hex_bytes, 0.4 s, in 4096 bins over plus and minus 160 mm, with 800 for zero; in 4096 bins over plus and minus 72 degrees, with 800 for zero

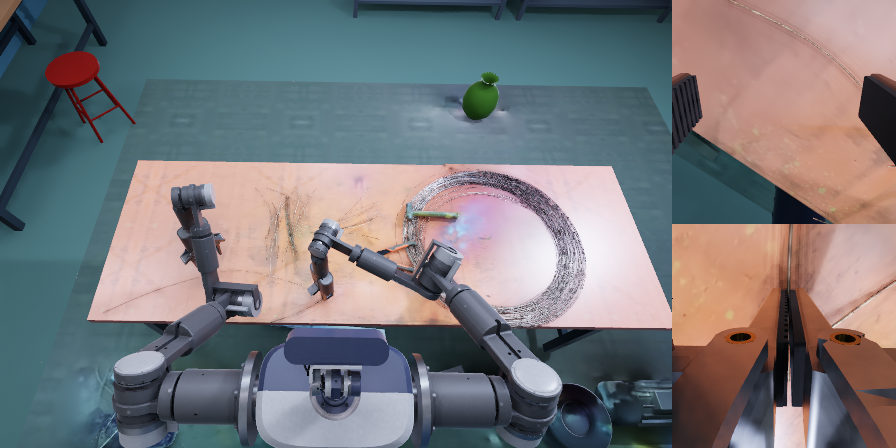R -23 1322 453, 5 100 -6, -58 7 81, 1. L -406 1200 537, -1 100 -8, 77 6 63, 74. Camera 1345, 1 87 49, 100 -1 0

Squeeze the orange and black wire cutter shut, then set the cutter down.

7FC80180C8068007EFC79800800800800800800024
